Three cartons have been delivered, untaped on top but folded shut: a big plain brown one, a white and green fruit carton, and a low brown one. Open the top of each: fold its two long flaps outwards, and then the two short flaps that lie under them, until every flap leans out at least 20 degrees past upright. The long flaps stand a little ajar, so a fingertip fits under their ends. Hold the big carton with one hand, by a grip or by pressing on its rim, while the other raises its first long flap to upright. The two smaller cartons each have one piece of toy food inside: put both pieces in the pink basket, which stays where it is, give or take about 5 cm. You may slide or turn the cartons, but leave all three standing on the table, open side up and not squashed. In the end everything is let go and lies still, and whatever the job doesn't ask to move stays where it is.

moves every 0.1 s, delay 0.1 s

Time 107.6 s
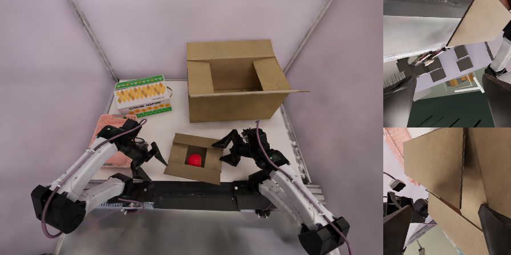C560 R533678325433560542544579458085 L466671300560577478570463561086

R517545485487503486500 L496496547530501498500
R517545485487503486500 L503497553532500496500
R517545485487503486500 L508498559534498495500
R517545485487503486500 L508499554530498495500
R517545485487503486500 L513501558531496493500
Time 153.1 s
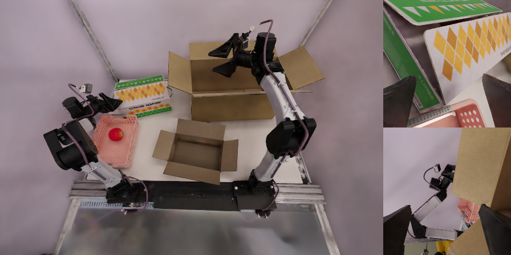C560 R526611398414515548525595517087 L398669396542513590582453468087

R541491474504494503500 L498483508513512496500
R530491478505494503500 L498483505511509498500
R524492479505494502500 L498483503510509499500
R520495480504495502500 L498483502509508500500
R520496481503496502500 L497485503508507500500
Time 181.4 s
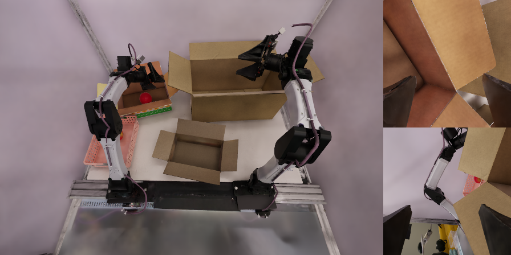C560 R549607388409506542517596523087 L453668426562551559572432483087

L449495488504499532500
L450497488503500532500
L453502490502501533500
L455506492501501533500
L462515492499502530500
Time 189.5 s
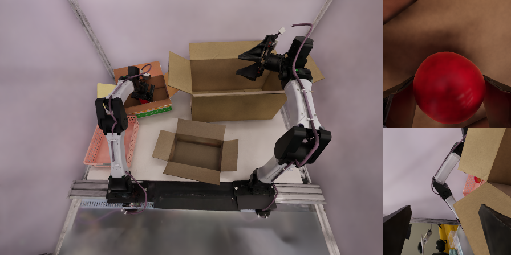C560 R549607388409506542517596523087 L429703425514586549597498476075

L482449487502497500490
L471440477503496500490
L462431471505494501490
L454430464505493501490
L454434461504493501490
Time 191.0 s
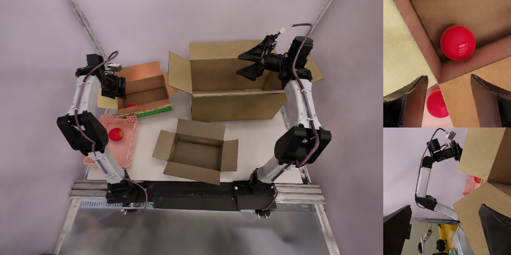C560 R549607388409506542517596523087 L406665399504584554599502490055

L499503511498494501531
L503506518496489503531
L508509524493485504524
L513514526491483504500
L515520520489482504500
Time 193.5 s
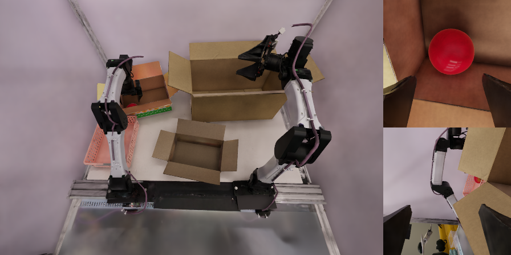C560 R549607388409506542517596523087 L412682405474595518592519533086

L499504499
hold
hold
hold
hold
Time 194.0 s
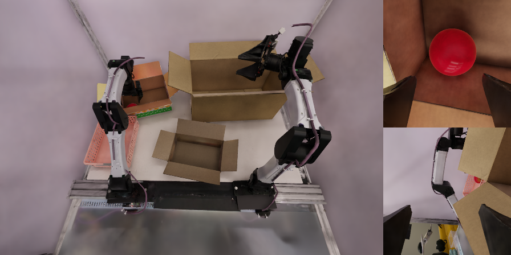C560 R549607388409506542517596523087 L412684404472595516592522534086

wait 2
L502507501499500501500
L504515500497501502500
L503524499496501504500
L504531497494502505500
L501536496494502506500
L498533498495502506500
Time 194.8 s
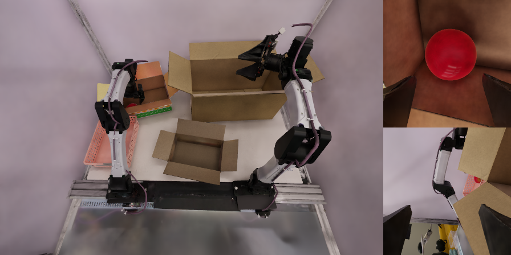C560 R549607388409506542517596523087 L413689403469594512591526531086

L496524500497501504500
L494521501498501504500
L494520500498502504500
L495519498497502504500
L495518497497502503500
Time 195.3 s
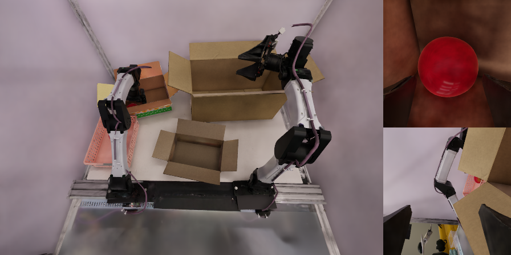C560 R549607388409506542517596523087 L412696403465593509590532529086

L494516498498502502500
L494517497498502502500
L496515497498502502500
L496512499498503502500
L495511500499503502500
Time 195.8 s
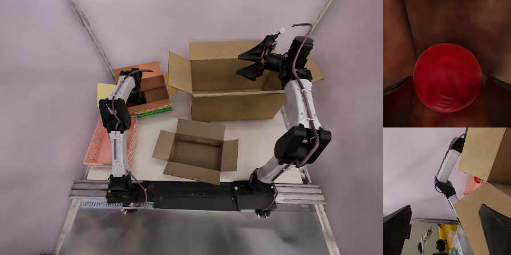C560 R549607388409506542517596523087 L411701402463593507590534529086

L495511499498502501500
L496511498498502501500
L497509497
L497508497
L497507497
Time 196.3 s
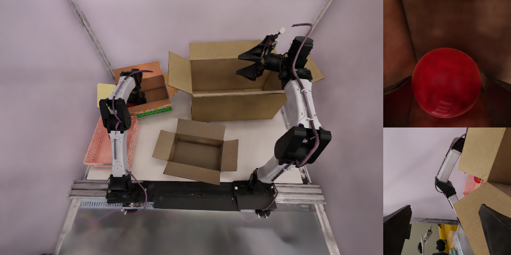C560 R549607388409506542517596523087 L411702402462592507590534528086

L497507497
L497504498
L498503499
L498501499
hold
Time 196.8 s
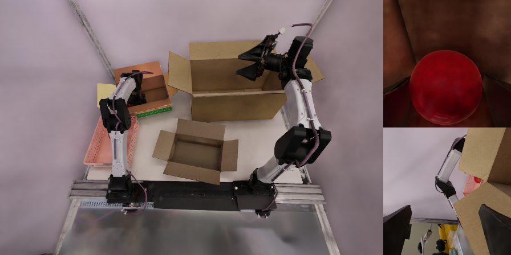C560 R549607388409506542517596523087 L411704402462592506590535526086

hold
L499498500
hold
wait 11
L498497500500500500469
L497496499500500500469
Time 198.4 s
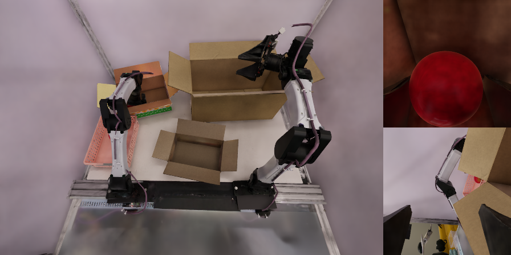C560 R549607388409506542517596523087 L410704402462592506590536526083

L498496499500500500477
L501496500500501500481
L503496500500501500481
L504496500500501500481
L505483505501501500490
L505469510
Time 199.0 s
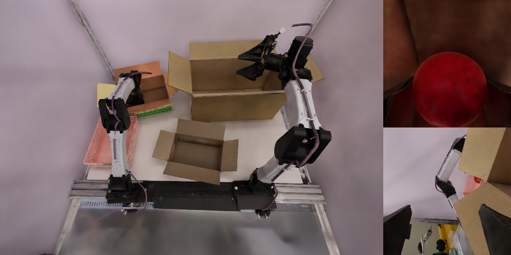C560 R549607388409506542517596523087 L409704401462592506589536527075

L508456523509505500490
L511457529514509499490
L511457520514512499490
L509443521518514498490
L504426511520514497490
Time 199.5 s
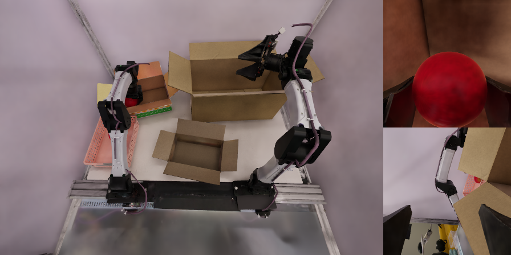C560 R549607388409506542517596523087 L408691408462591517591533526075

L499416499520514495490
L491425478514512495490
L482438464510510494490
L478458461506507494490
L481472465504507494490
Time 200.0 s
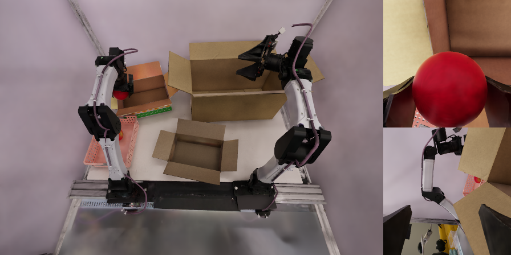C560 R549607388409506542517596523087 L404665401468588535594527520075

L487478471504507495490
L496487483504507496490
L496487482505506496490
L493486479506505495490
L489484472507505495490
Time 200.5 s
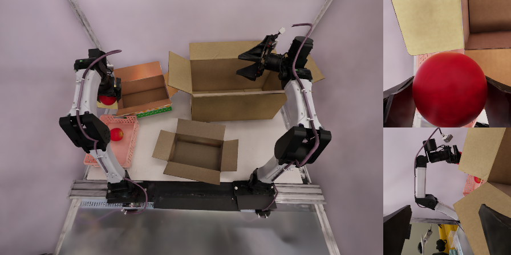C560 R549607388409506542517596523087 L397658387471589534596524517075

L491484479507504496490
L493486479508504496490
L495491478508504496490
L494498470506504495490
L494496478507503496490
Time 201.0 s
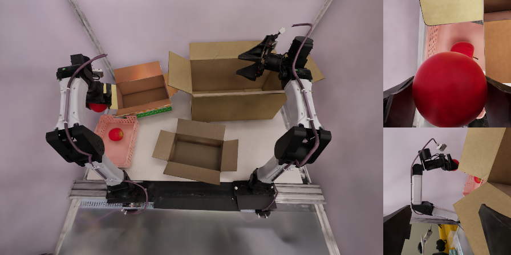C560 R549607388409506542517596523087 L391655372474590535596521518075

L497499481508503496490
L501506482509503496490
L502516475507503494490
L501511483507503495490
L504513489509502496490
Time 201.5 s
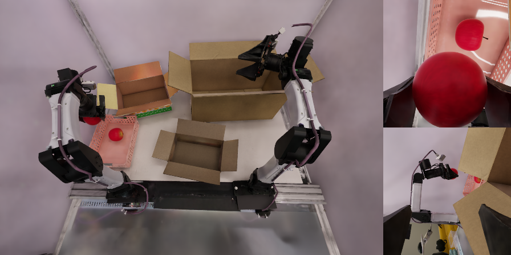C560 R549607388409506542517596523087 L388658357476591535596517520075

L507520493509503496490
L511532488507502495490
L508524494507502495490
L507523499509501496490
L507526501509501496490
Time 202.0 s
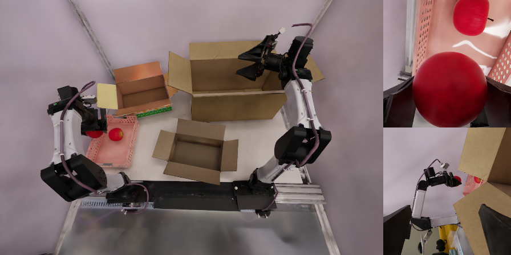C560 R549607388409506542517596523087 L389667346479591535597513522075

L509535496508500495490
L507527499508501496490
L506527502509501497490
L506529504509501497490
L507532503508501497490
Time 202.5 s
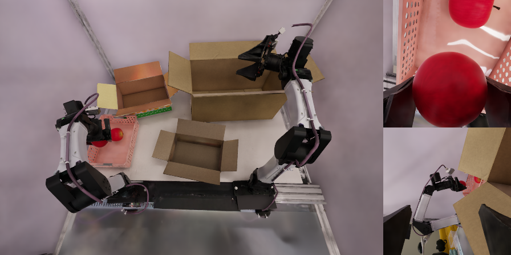C560 R549607388409506542517596523087 L392679340482592536596510525075

L506536502508501497490
L504536505509502498490
L502527509509502499490
L501524512509503499490
L500520516509503500490
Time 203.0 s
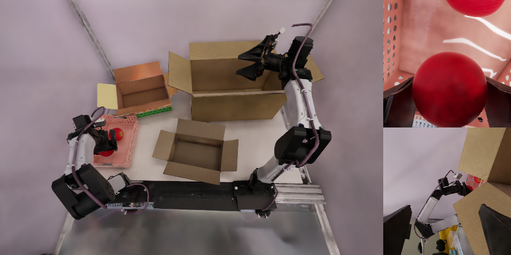C560 R549607388409506542517596523087 L394694334483592535596507527075

L501519515508503500490
L502519513507503499490
L502516513506503499490
L503516513505503498490
L503513512504503498490
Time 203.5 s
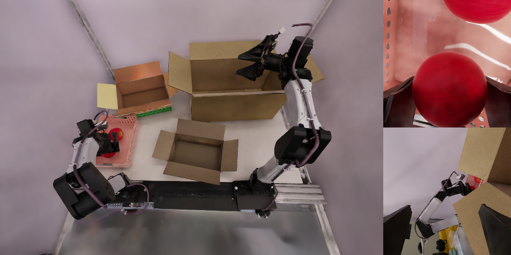C560 R549607388409506542517596523087 L393700335482591538596508527075

L504513511504503497490
L504512510504503497490
L505514509504503497490
L505514508503503497490
L505514508503503497490
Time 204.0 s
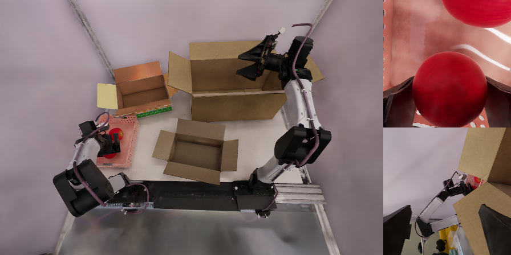C560 R549607388409506542517596523087 L393703335482591537596508527075

L504511509504503497490
L504508510504503497490
L504506510504503497490
L504505510504503497490
L505505509504503497490
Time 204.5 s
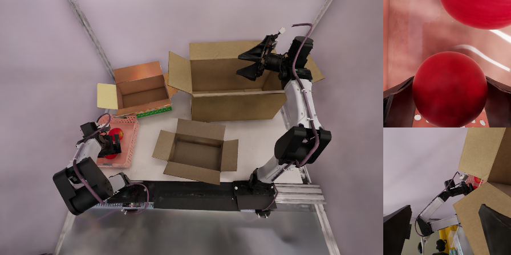C560 R549607388409506542517596523087 L393705335482591537596508527075

L505504509504503497490
L505504507503503498490
L503503505502502498490
L503502503
L503502501
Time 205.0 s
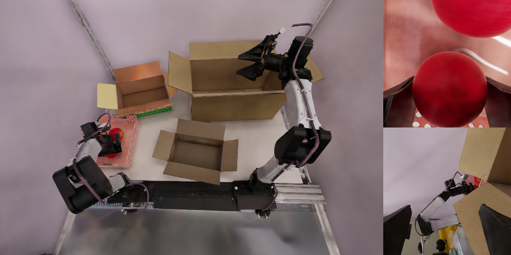C560 R549607388409506542517596523087 L394706337484590541597506525075

L503502499
L503502498
L503502498
L502502498
L502501498
L502501497
L502501498
L502501498
L502501498
L502501497
L502501497
L502501498
L502501498
L502501498
L501501497
L501501497499500499514
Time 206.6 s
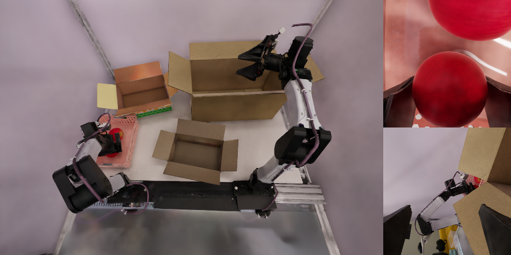C560 R549607388409506542517596523087 L394706338485590542597505525075

L502500498499500499513
L502500498499500499512
L497496501
L493484505503499504500
L493475505503499505500
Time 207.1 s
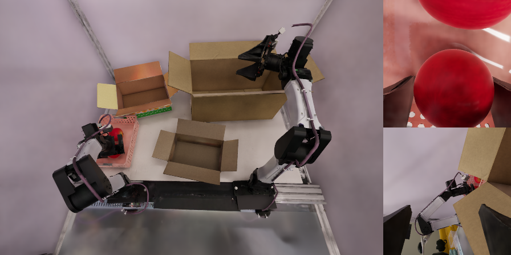C560 R549607388409506542517596523087 L397708335489592538597501524087

L493459506504499505500
L490442509506499506500
L489426511507498507500
L491420508506498507500
L496419501504499505500
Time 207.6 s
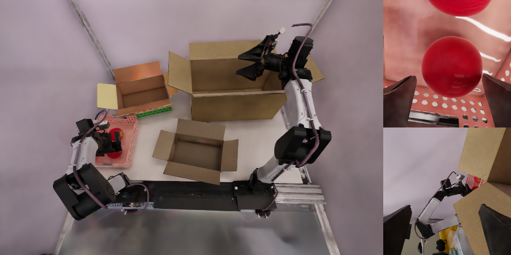C560 R549607388409506542517596523087 L397695335489592539597501524087

L499419496502498504500
L498441495501498504500
L498463496501498504500
L497483496501498503500
L495488499502497504500
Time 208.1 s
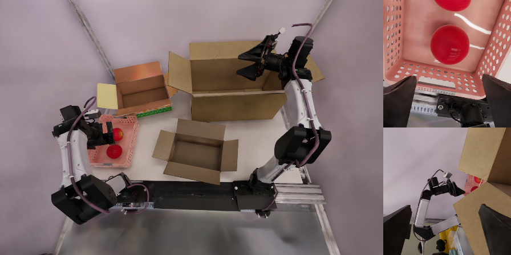C560 R549607388409506542517596523087 L398675334490592539597501523087

L492486504504497505500
L491485506505498506500
L491485506505498506500
L491486506505498506500
L493491505503498505500
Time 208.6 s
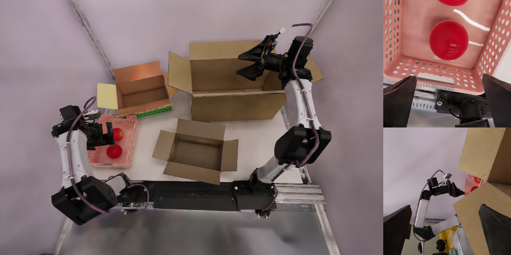C560 R549607388409506542517596523087 L398674333489592539597502524087

L495496503502499503500
L496499503
L497500503
L498500503
L499500503
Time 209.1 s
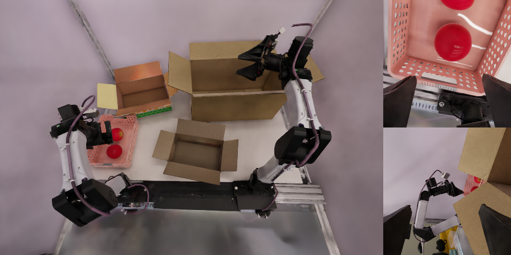C560 R549607388409506542517596523087 L397672334485590540597505525087

hold
hold
hold
hold
hold
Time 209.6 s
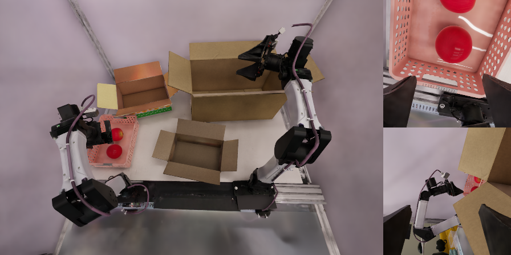C560 R549607388409506542517596523087 L396672334485590541597505525087

hold
hold
hold
hold
hold
